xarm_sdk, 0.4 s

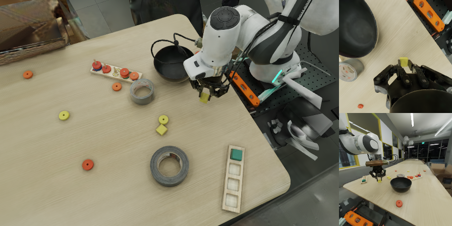R 340 72 67, 1 0 -100, -69 72 0, 29. Camera 627 436 795, -17 -43 -89, -93 38 0
arm.set_servo_cartesian([340.4, 71.8, 67.2, -179.8, 0.3, -136.3])
arm.set_gripper_position(290)

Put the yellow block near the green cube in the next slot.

arm.set_servo_cartesian([339.7, 145.8, 86.4, -180.5, -0.2, -132.9])
arm.set_gripper_position(3)
